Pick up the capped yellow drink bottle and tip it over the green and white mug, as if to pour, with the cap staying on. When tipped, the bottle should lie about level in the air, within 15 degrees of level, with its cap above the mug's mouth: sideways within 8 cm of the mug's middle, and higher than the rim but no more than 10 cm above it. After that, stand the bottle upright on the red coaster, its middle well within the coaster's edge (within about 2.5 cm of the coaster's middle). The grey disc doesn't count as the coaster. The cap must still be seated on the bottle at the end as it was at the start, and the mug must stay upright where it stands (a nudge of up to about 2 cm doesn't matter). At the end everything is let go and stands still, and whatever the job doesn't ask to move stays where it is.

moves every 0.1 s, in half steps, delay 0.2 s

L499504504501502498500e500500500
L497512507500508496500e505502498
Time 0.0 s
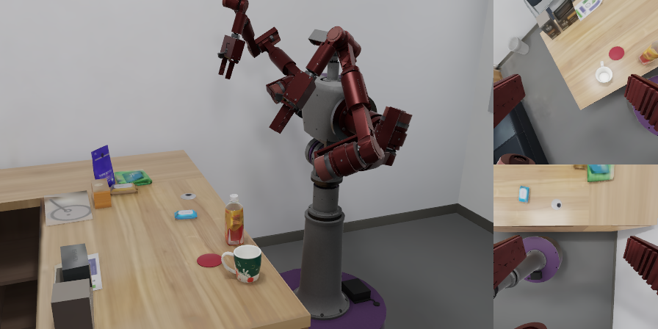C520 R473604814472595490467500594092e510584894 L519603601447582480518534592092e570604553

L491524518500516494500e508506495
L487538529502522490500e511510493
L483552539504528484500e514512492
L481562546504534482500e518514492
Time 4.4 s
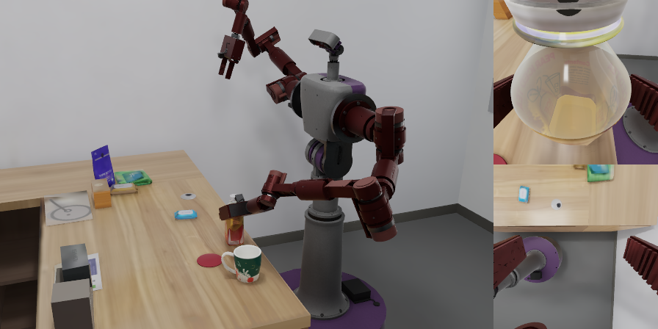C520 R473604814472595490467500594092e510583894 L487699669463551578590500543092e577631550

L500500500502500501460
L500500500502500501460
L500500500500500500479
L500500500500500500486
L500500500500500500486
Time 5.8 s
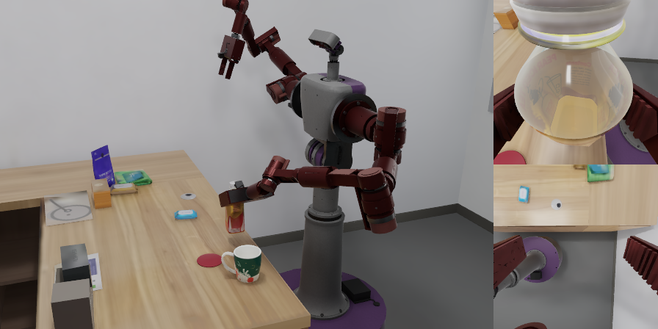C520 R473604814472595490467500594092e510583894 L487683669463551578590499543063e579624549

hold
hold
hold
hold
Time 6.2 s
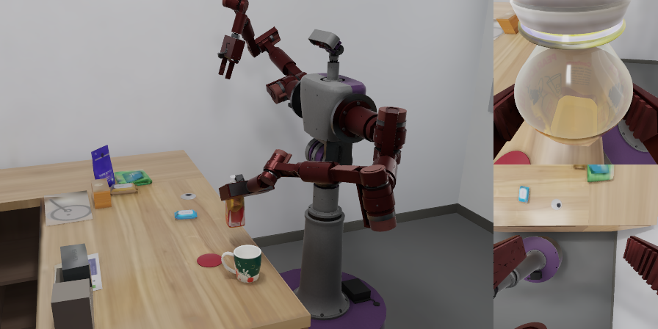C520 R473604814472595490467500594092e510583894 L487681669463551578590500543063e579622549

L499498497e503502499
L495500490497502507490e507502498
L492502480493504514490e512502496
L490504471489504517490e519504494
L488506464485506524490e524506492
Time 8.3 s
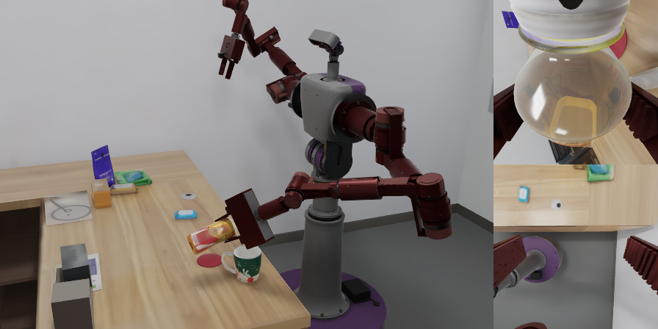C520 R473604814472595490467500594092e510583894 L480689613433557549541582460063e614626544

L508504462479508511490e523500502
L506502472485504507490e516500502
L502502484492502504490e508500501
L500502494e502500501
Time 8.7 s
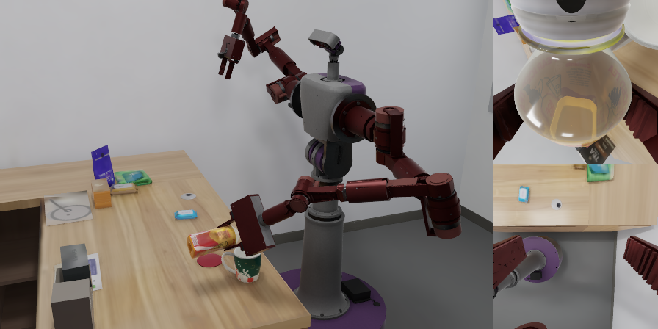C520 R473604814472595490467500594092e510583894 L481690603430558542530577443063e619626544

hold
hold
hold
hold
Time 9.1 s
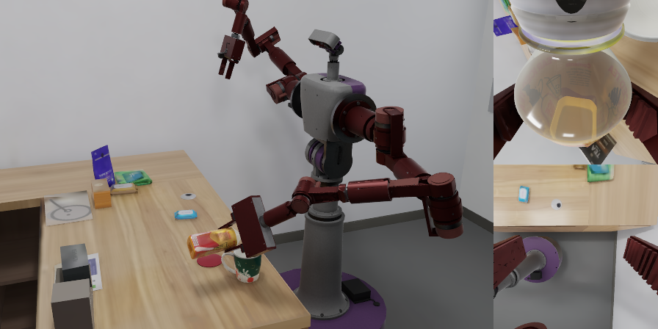C520 R473604814472595490467500594092e510583894 L482690602430558542529576442063e619626544

L498498506503498499490e498500499
L494498521515494493490e485498499
L488496538531488486490e472494496
L482490555544484478490e459488495
L477486566553480473490e448484496
L474482569559474467490e441478497
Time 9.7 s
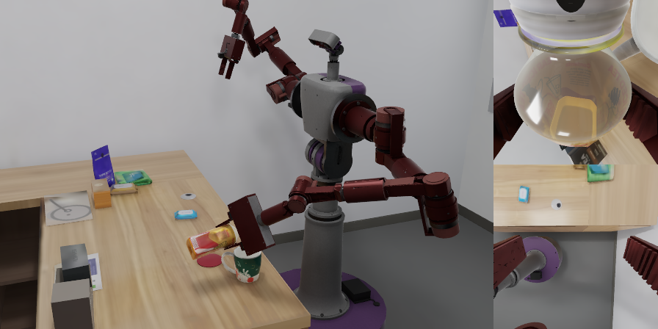C520 R473604814472595490467500594092e510583894 L480690610433556548542583463063e614624544

L476482570562470459490e436470500
L473480567564468455490e433462503
L474480559561468452490e432458505
L474484548557466451490e437454509
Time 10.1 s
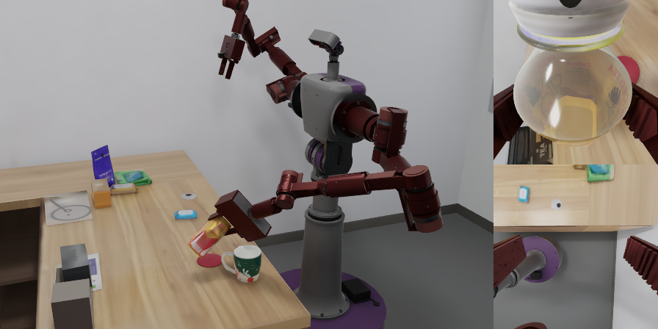C520 R473604814472595490467500594092e510583894 L474686625436550558570570516063e601618544

L473486537552464453490e443450511
L477488528546464455490e450450513
L479488518538468461490e459452513
L484494509530474466490e467460513
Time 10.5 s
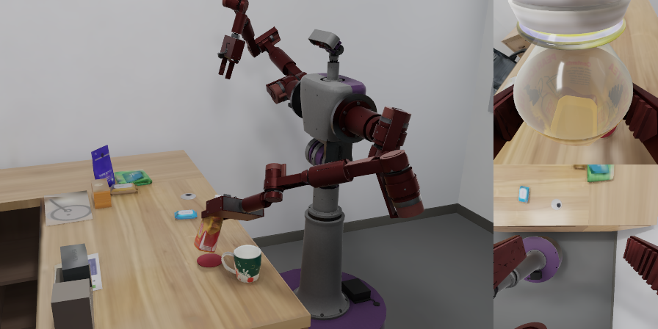C520 R473604814472595490467500594092e510583894 L469684634438549561577526558063e589609546

L488494504522480476490e477470511
L493496502513488488490e487482506
L496498500504494495490e495492502
hold
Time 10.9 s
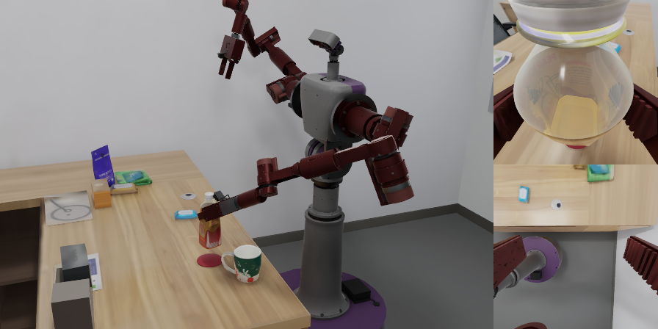C520 R473604814472595490467500594092e510583894 L467683635438550560569500572063e583603548

hold
hold
hold
hold
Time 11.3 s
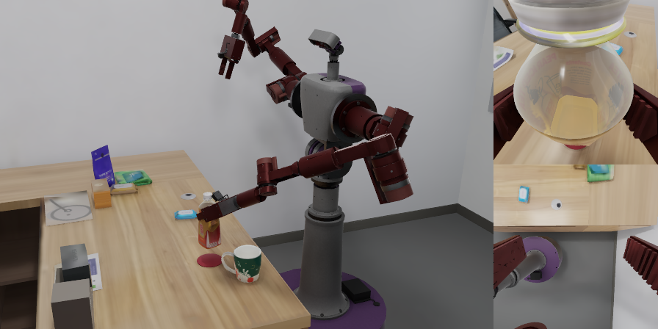C520 R473604814472595490467500594092e510583894 L466683634437551559568500573063e583602548

hold
L500520500e499522497
L497566503e491560497
L502602505e485584499
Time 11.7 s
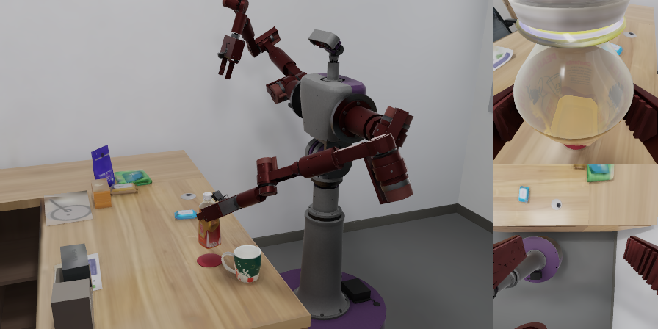C520 R473604814472595490467500594092e510583894 L466683635437551559568500573063e582604548

L507588505e492570499
L505540504e497530501
L502508501
hold
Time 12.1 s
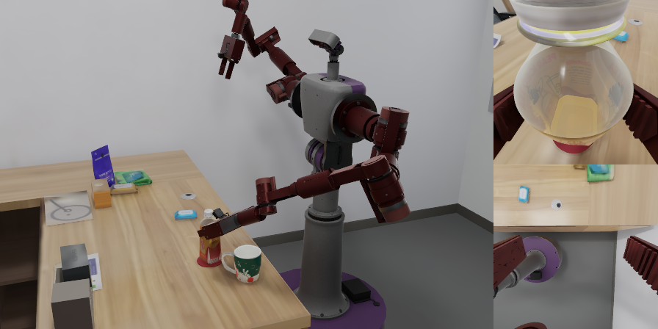C520 R473604814472595490467500594092e510583894 L466699636437550559569500573063e581616548

hold
hold
L500502500500500500530
L500500500500500500530
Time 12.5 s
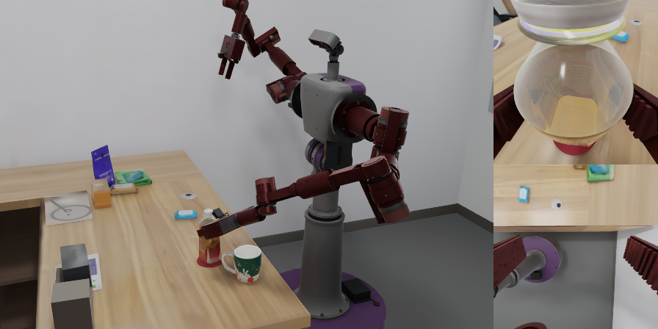C520 R473604814472595490467500594092e510583894 L466699636437550559569500573063e581616548

L500500500500500500512
hold
hold
hold
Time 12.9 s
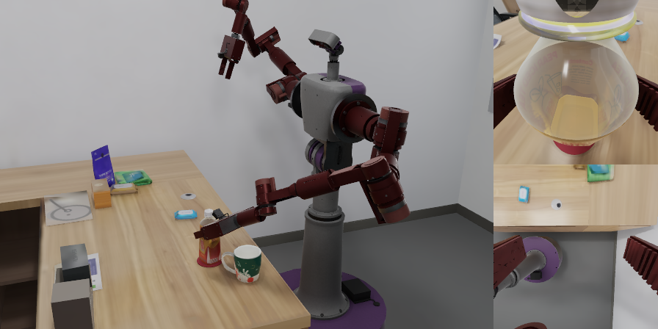C520 R473604814472595490467500594092e510583894 L466699635437551559568500573092e584615547

L526474476
L552448451
L559434439
L562432438
L533458463e569500492
L504486489e522512498
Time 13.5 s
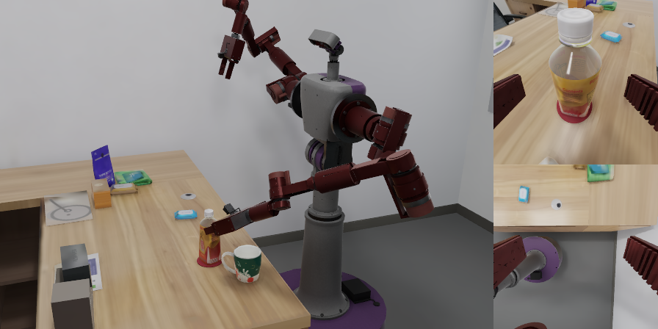C520 R473604814472595490467500594092e510583894 L479687624437551559568499573092e597611544

hold
hold
hold
hold
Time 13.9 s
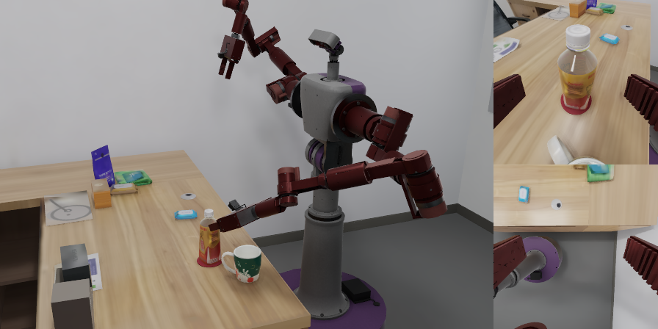C520 R473604814472595490467500594092e510583894 L479685622437550559568500573092e604611543

hold
hold
hold
hold
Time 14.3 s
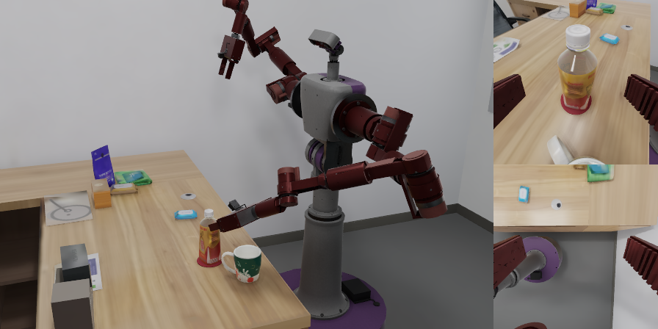C520 R473604814472595490467500594092e510583894 L479685622437550559568500573092e604611543

hold
hold
hold
hold
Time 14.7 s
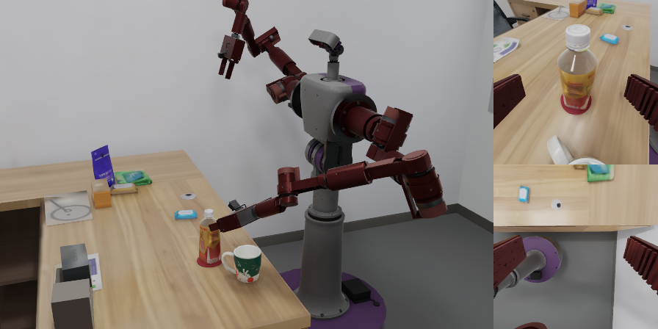C520 R473604814472595490467500594092e510583894 L479685622437550559568500573092e604611543

hold
hold
hold
hold
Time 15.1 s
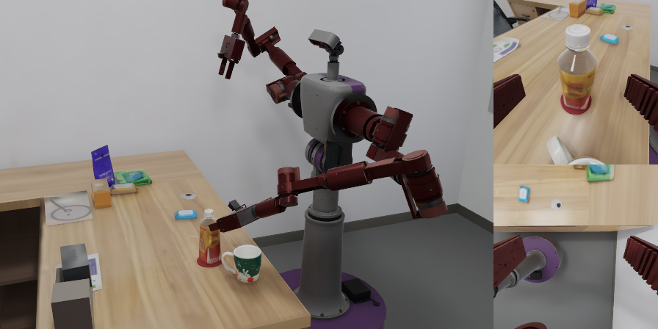C520 R473604814472595490467500594092e510583894 L479685622437550559568500573092e604611543

done
